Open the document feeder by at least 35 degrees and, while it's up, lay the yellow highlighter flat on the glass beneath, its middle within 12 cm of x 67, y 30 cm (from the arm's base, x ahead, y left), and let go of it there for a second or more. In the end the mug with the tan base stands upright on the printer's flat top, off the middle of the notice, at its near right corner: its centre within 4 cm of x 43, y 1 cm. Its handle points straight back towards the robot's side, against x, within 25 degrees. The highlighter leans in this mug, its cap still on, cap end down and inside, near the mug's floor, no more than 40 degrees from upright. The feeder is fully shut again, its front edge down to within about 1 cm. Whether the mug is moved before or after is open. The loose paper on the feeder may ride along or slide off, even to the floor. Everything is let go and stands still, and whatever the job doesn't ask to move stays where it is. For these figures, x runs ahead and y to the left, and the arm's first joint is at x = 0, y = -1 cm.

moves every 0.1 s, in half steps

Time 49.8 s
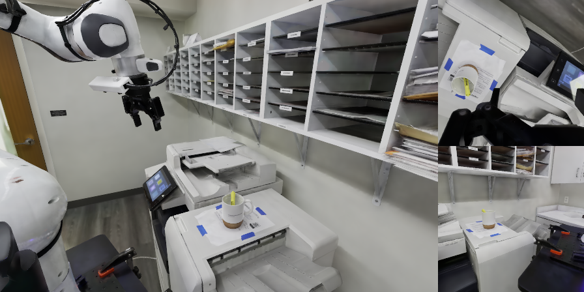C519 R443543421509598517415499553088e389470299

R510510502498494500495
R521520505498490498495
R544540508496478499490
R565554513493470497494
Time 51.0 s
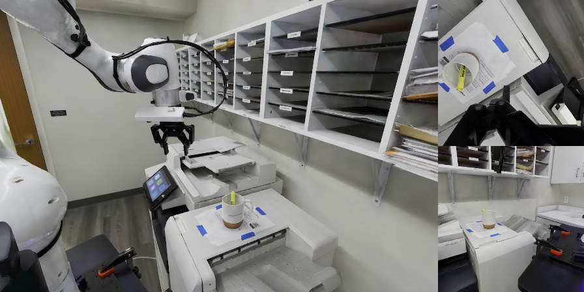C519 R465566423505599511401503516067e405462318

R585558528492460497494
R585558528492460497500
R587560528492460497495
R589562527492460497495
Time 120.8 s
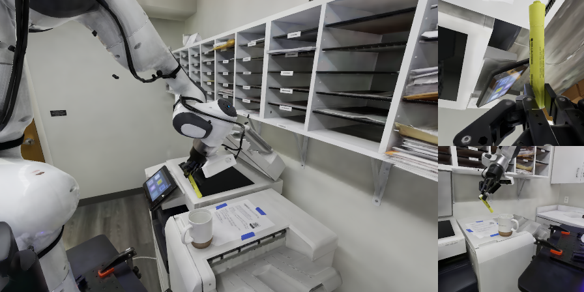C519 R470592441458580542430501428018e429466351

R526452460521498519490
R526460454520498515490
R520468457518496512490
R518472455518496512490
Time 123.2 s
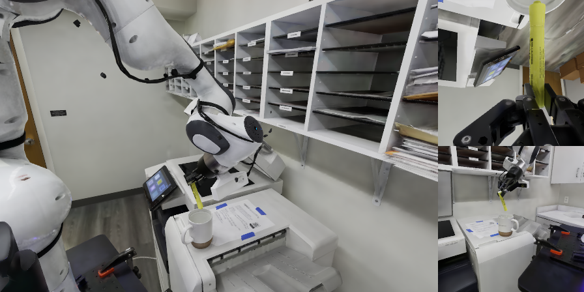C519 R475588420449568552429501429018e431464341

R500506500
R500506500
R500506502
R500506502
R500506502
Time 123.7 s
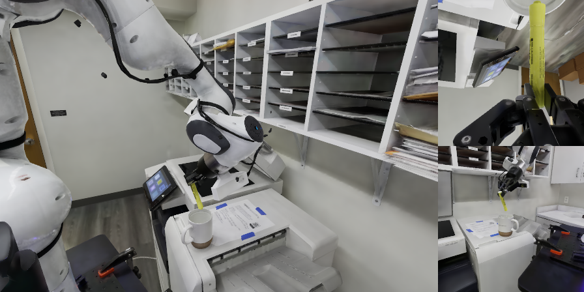C519 R475589420449569552430501429018e431464341

R500504502
hold
hold
hold
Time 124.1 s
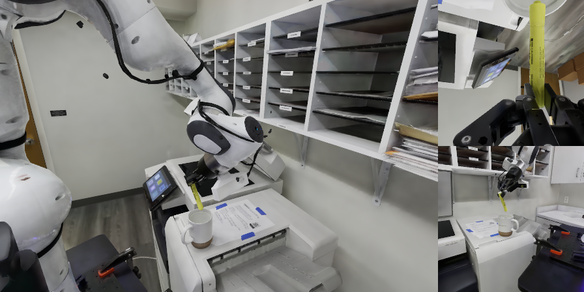C519 R475589420448569551430501429018e432464343

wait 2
R502512498
R504526497
R507554493
R511578492
R514580496
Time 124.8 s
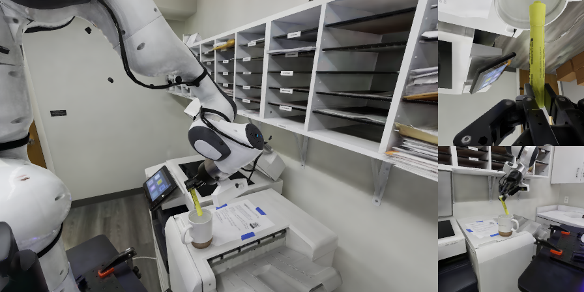C519 R474595419448569550430498429018e434466346

R516584498
R518578501506500497490
R519568503505500495490
R517558504507500495490
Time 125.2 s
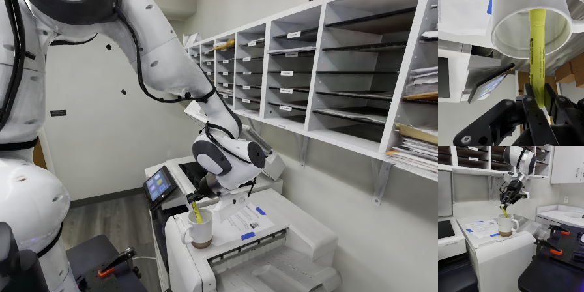C519 R475606417447569549431497428018e439470355

R515538506507502495490
R513532506508502497490
R513526506508502497490
R511526506508502497490
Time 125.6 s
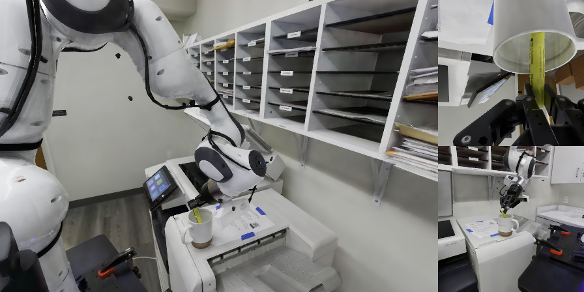C519 R476611417447569549431498428018e441472359

R509524507508502497490
R507524507508502497490
R507520507508502497490
R507518507506502497490
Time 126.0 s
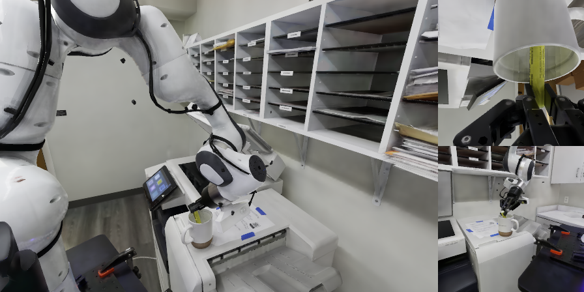C519 R476614417447569549431497428018e443474361

R509518507506502497490e516508500
R509512507508504497490e514504496
R511510504507504495490
R512508500505504493490
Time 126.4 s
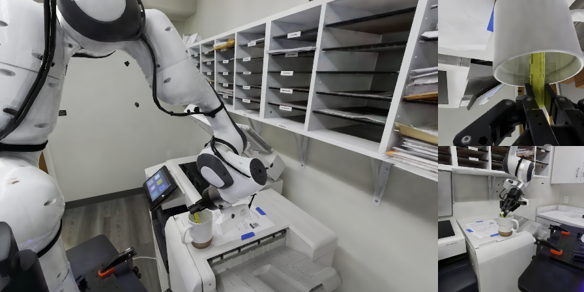C519 R476615417446568549431497428018e445475361

R510506502505502493490
R509506505505502493490
R507506505505502493490
R507506503503502493490
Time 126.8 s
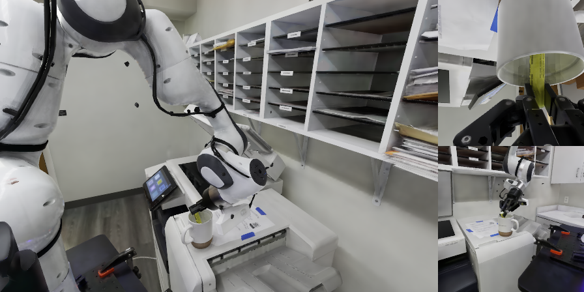C519 R477616418447568550431499428018e445475361

R504504499
hold
R497502496
R495500497
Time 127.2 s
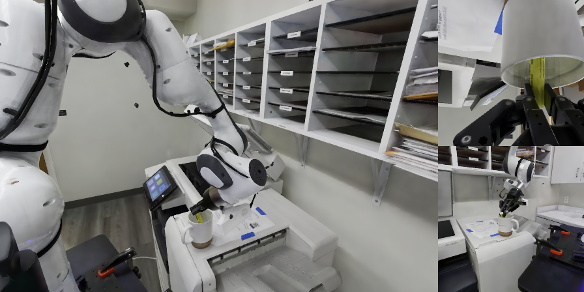C519 R478616418448569551430501428018e445475361

R495500497
R496498499
hold
hold
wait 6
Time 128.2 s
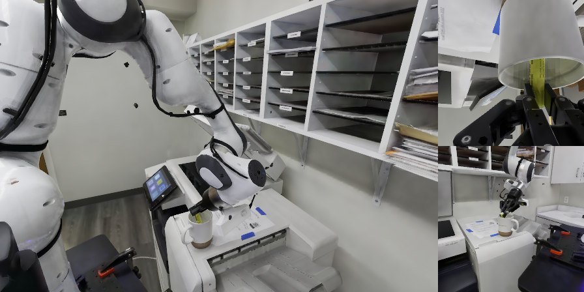C519 R477616418448569551430501428018e445475361

R500498500500502500517
R500498500500502500517
R498498500500500500517
R500500500500500502508
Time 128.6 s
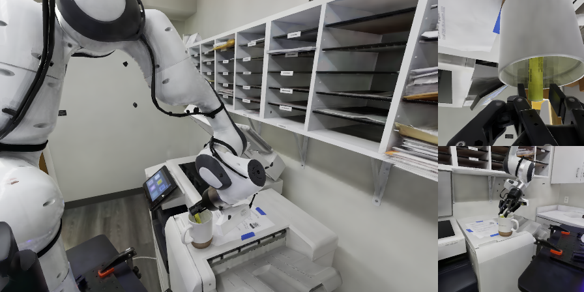C519 R477616418449569551430501429035e444475360

R500500500
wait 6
R502488498
R503478495
R509446495500500500500
R515416492
R518392513493504493494
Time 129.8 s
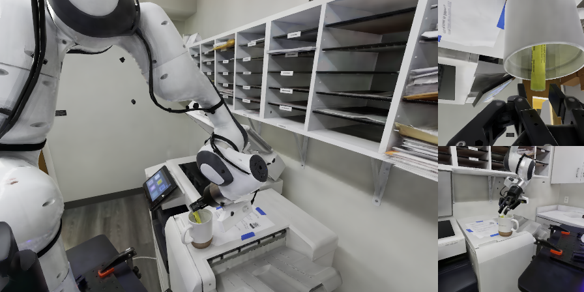C519 R479611418449569552429502429034e442472357

R521378535488506486494
R520378568480510477492
R520384594475514469500
R518390611475516465493
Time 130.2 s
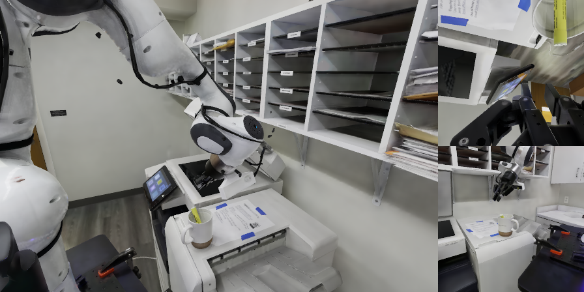C519 R483594428460577549426504433025e433466348

R522394620474518463500
R528398621476520463493
R536400620476520463500
R540402621478522463493
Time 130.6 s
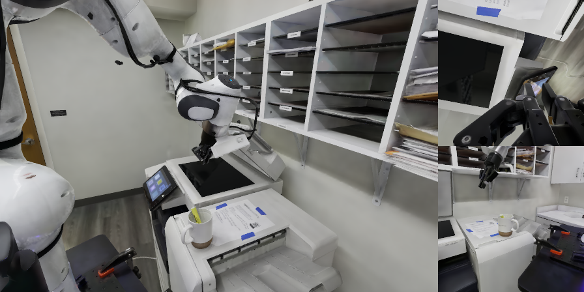C519 R486578446479588542421510439017e427464345

R543402625480522462500
R543402629482522462493
R546402633482524462500
R548406636482524460492
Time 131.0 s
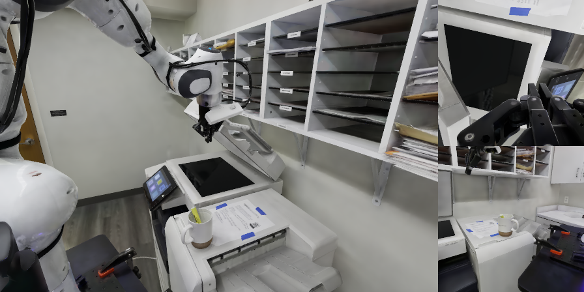C519 R489563460496593536418518445009e425464346

R549410642484524460500
R548412645484524460493
R548410645482524460500
R551416642484524462500
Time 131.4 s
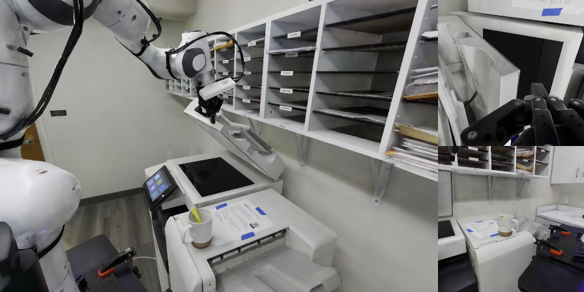C519 R494547480520594528418532453002e426468358

R553422642484522462500
R560462631487518470500
R562494616490514475500e529582625
R556516595493510481499e530578605
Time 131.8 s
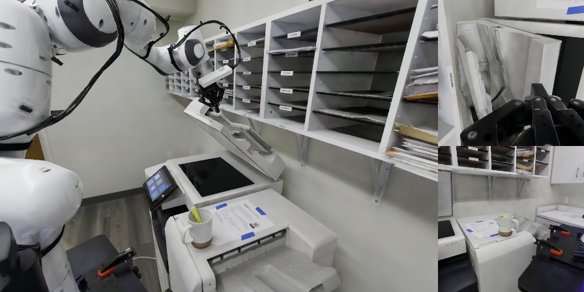C519 R499540496533592523419540458002e427475371

R549530574494508485499
R539532557497506490499
R529526546497504492499
R522522539497504494499
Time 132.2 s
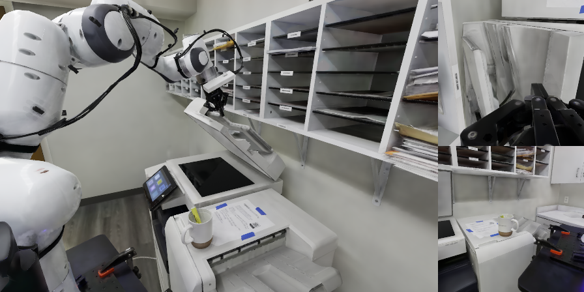C519 R504546502536591521419542458002e430481379

R515516536497504494499
R513514532499502494499
R508508527
R505510523
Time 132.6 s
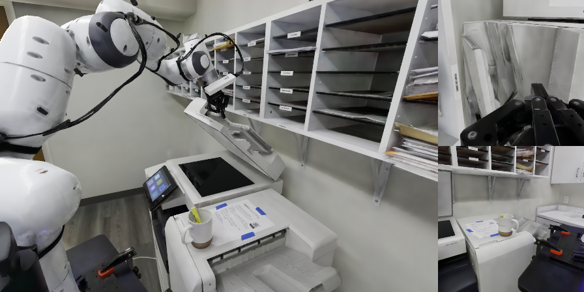C519 R506548504537591520419542458002e431483382

R502510524
R502514524
R502514524
R504510524
